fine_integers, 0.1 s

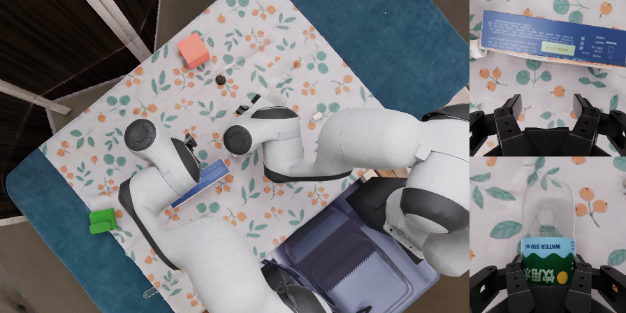R 498 -78 33, 6 -34 -94, -98 -18 0, 47. L 551 179 120, -16 -1 -99, -3 100 0, 63. Camera 431 82 1247, 3 -2 -100, -63 -77 0
49841,-7803,3268,22240,-18438,3926,4748,55143,17851,12015,510,-29761,115,6275

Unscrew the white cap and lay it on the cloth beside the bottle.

49650,-7828,5881,22446,-18745,3400,718,53044,17787,15962,4384,-29710,292,7308
